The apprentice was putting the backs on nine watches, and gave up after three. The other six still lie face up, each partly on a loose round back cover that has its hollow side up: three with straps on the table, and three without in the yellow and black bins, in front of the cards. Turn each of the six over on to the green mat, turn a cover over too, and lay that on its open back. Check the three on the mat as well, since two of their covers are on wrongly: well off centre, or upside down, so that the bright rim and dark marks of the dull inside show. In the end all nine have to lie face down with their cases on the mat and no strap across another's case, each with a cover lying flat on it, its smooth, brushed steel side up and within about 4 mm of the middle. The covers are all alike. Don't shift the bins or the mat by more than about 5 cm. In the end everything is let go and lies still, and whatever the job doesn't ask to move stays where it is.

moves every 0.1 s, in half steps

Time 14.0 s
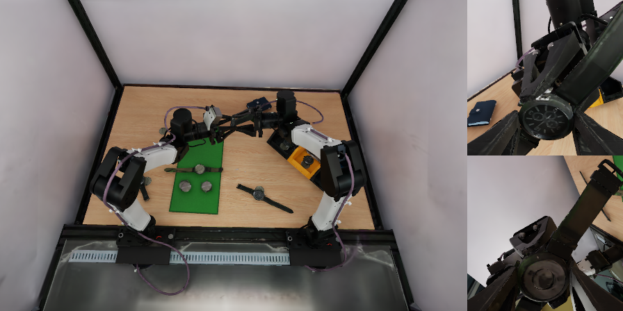C560 R506682390401513499511586450044 L507682389594506534535497406046

L501500498501502498528
L501500498500502500522
R500496500 L501506498
R500494500 L499510497
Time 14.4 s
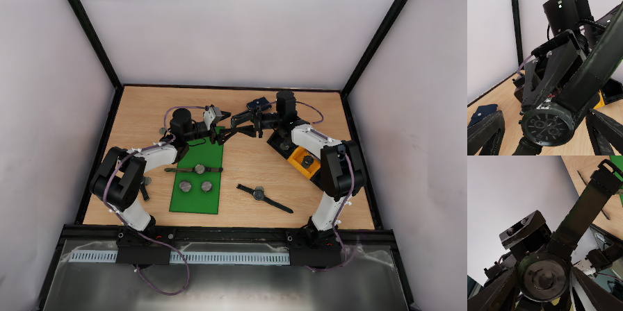C560 R506683389401513499512585448044 L507680389594504534534499406070

R499492502 L500510500
R504492502 L494510498
R506492502 L489510500
R514494504506500500490 L472512499493498501500
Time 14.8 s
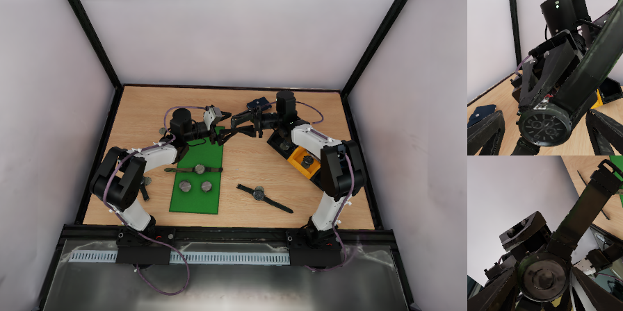C560 R506683389401513499512584448044 L507680388594504533533499406070

R522494505509500499490 L457514499492496503500
R522502505520500493490 L437526506482486507500
R520506504533498488490 L417542513473478513500
R507514503554496479490 L406568523457466519500
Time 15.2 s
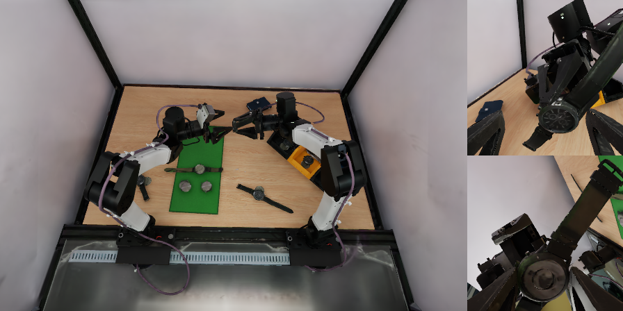C560 R507686389402518499516586451044 L500679389593506537538497407070

R493518506572496474490 L399588534444456524500
R483526504584490466490 L395608543434448529500
R476534501589484459490 L388618549428444533500
R472534499591476454490 L385616552424442535500
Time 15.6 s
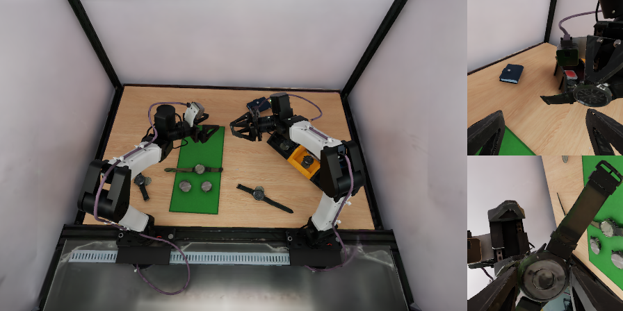C560 R504691389406533502532593482044 L486689395581527552557481420070

R475540503592470452490 L382604553428442537500
R479550504590460447490 L381600550428444537488
R480560507587454443490 L382614544425446538488
R480570507581444441490 L377630540420448540491
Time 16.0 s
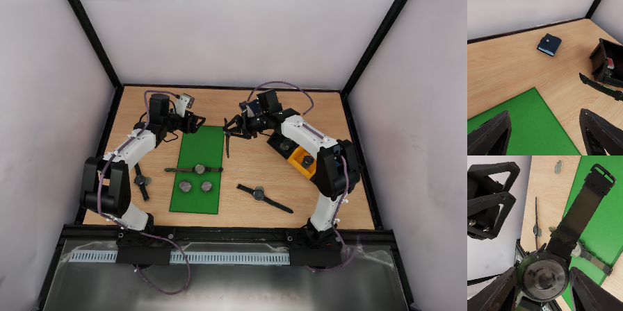C560 R499695388415552504551582526044 L471695405562552559578473443059

R484574502578436437490 L377634531419450542500
R485572500576426439490 L376626526419452542500
R487570499572418437490 L374618521421456543500
R489568495568408437490 L375614515421458543500
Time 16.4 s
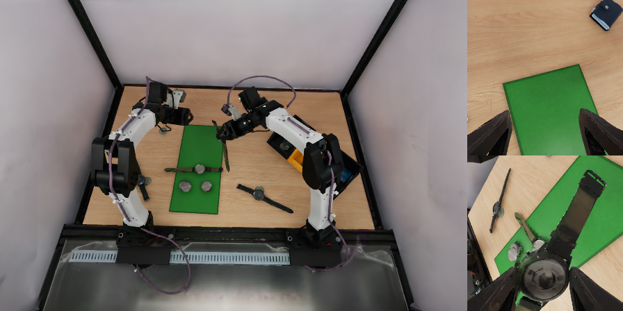C560 R493703388432573501554550567044 L456707414539577550592475469058

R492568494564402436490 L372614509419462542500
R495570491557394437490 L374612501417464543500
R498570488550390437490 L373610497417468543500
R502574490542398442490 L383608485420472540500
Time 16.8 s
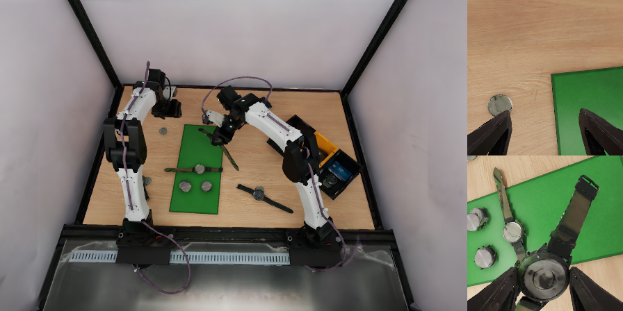C560 R488711388454589498524514596044 L441718424517594530598486488058

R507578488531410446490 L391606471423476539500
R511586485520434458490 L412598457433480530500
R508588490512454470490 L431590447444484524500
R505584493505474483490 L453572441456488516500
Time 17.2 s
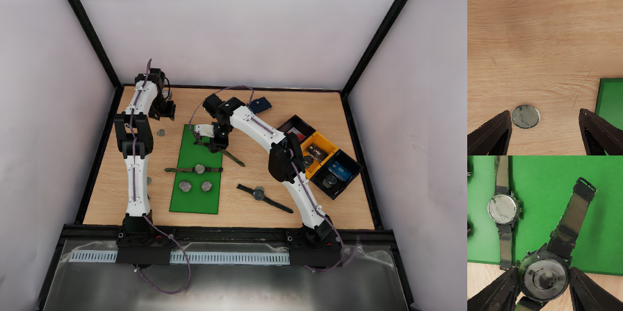C560 R486721386472596496494502600044 L432730426504599510600496497058

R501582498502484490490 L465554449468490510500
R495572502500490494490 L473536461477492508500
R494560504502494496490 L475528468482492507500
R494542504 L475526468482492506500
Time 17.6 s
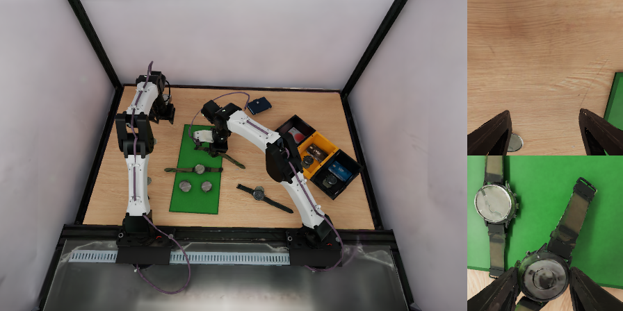C560 R486729386475597496491502600044 L431732424502600506600498497058

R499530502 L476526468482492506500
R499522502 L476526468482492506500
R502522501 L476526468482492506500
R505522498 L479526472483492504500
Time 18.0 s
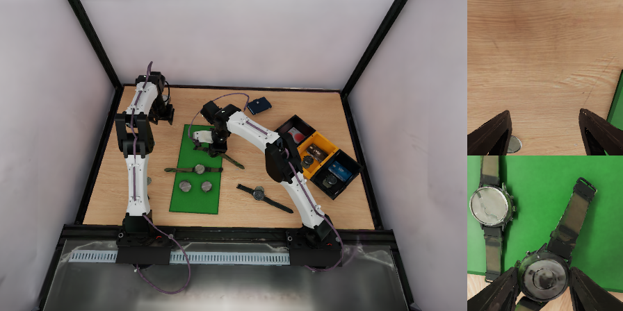C560 R485729386474597497490500600044 L429733423501600503600499499058

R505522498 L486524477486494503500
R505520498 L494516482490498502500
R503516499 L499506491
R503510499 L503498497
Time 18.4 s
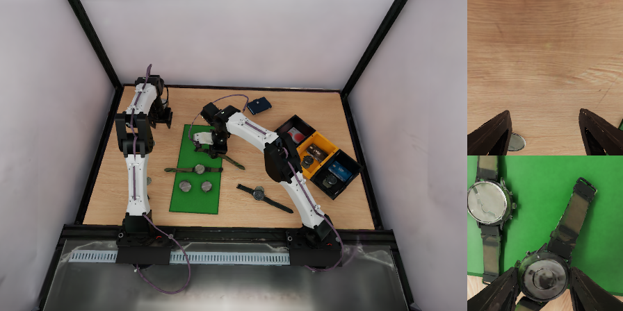C560 R486732386476597496489501599044 L427735420499600498600501501058

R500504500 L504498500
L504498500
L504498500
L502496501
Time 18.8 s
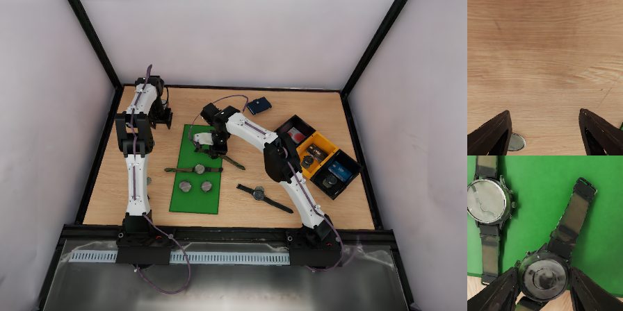C560 R486732386476597496489501599044 L427736420499600497600501501058

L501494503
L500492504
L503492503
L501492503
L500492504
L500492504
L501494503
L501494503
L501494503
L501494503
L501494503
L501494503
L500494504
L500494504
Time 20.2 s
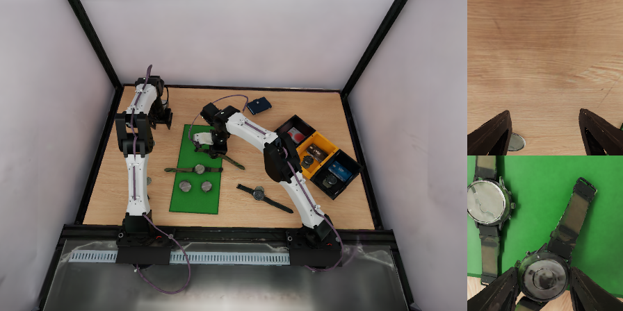C560 R486732386476597496489501599044 L427736419499600497600501501058

L500494504
L501494503
R501504498 L494490493503498499500
R501506498 L487488484
R499514497 L470480453503492499500
R494524498 L453474430502488501500
R493534497 L437478417502482501500
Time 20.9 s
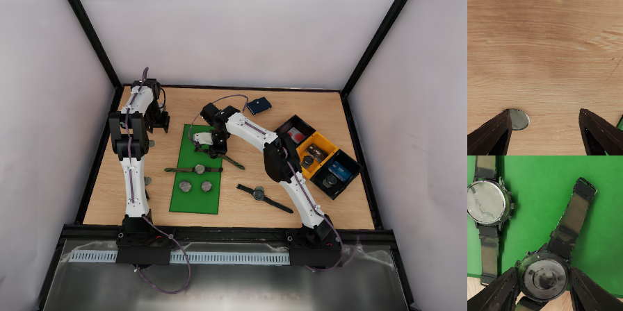C560 R485732386475597496489501599044 L424733410499600495600501504058

R493542495 L431482421506480500500
R495544496 L449506446506484500500
R498542495 L468530463504490500500
R498534499 L484540491
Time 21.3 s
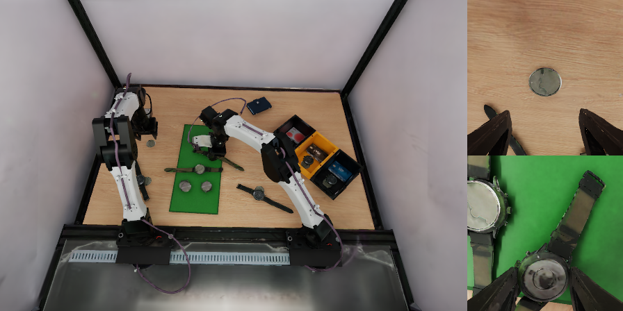C560 R484736386476597496488501599044 L416730400500600498599501513058

R499530497 L492544499
R501524498 L498530506
R502522496 L498524504
R502520496 L501522498
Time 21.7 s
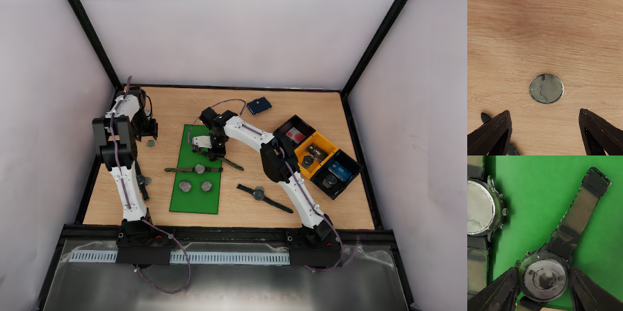C560 R484738386475597497488500599044 L416732401499600500599501513058

R504518495 L500522496
R504518495 L500522494
R504518495 L500520494
R504514495 L500520494
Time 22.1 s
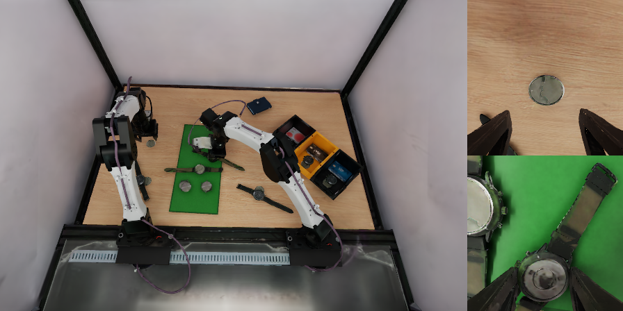C560 R484739386476597496488501599044 L416733401499600500599501513058

R501508498 L500516496
R501504498 L499514497
R501504498 L501512498
R501504498 L500512496
R501504498 L500512496
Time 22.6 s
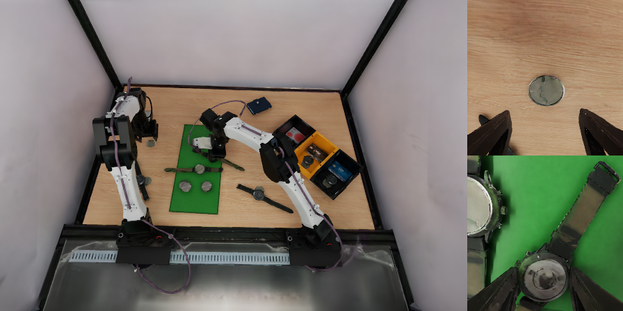C560 R484739386476597496488501599044 L416734401499600500599501513058

R501504498 L500512496
R501504498 L501508498
R501504498
R501504498
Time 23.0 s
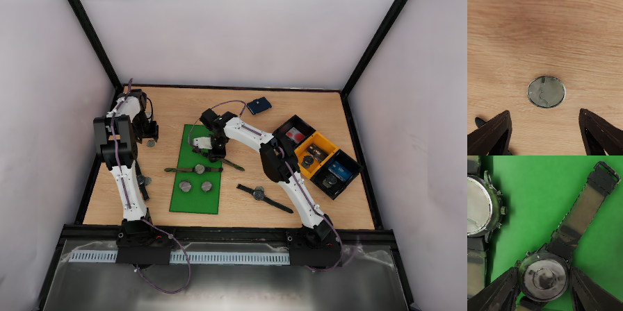C560 R484739386476597496488501599044 L416735400500600498599501513058

R501504498
R501504498
R501504498500500500518
R501504498500500500518
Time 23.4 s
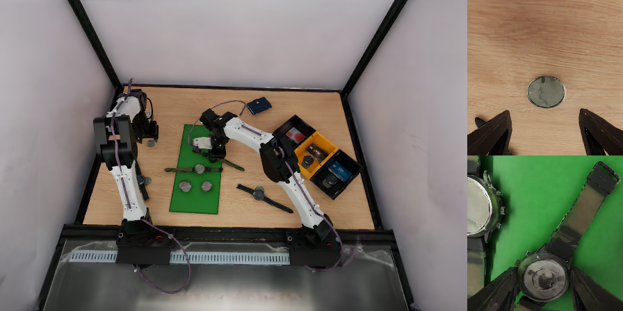C560 R484740386476597496489501599052 L416735400500600498599501513058

R500504500500500500515
hold
R499496502
R499496502
R499494502 L499500502
R499492502 L501502503
R499486502 L500510504
R501480503 L501518509
R501468503 L502528512
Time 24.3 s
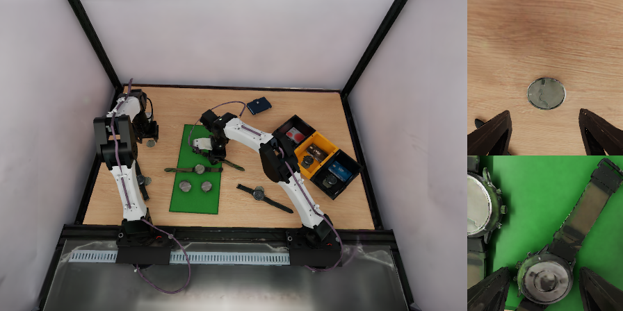C560 R484740385476597496489502599060 L416736401500600498599501513058

R504456502 L502534512
R506442502 L502530510
R505430504 L503526508
R504428506 L502520505
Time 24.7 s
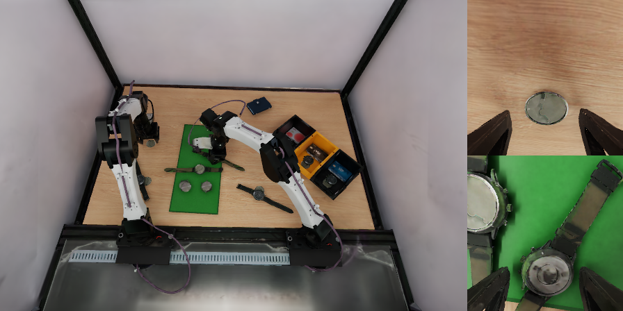C560 R485738385477597495489503599060 L416739402499600499599501513058

R506432507 L502520501
R507444505 L501518498
R507450505 L502516496
R503452508 L503514497
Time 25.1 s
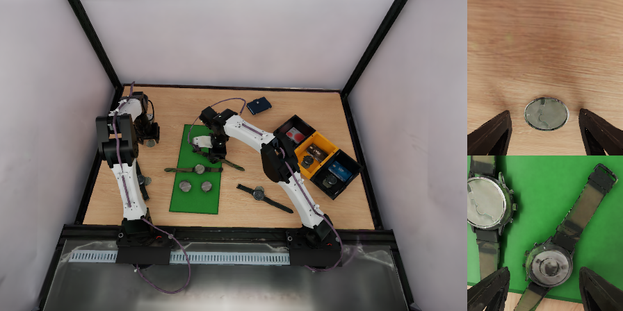C560 R485736385478597494489504599060 L416740403499600499599501513058

R503452508 L503512497
R502452510505500504500 L504512495
R502452510505500504500 L502512494
R501456509505500504500 L502510494
